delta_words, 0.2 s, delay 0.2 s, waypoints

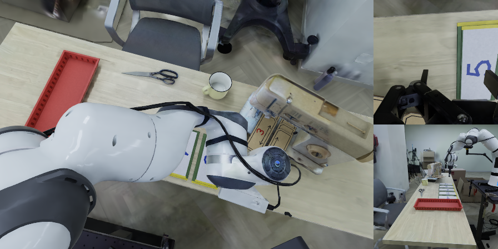R 213 802 107, -1 100 7, -95 -4 31, 80. Camera 910, 6 94 33, 100 -6 0

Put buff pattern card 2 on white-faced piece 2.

R right 107 up 54 away 4 tipaway 8 cw 13 tipright 6
